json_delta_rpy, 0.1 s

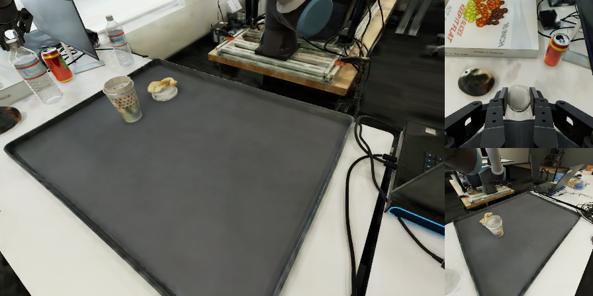R 692 -475 241, 0 -64 -77, -100 0 0, 29. Camera 874 370 454, -53 -43 -73, -57 82 -7

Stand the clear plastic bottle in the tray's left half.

{"arm": {"position": {"x": 6.9, "y": 26.9, "z": -0.7}, "rotation": {"roll": 0.3, "pitch": 0.0, "yaw": 0.7}, "grip": 0.00}}
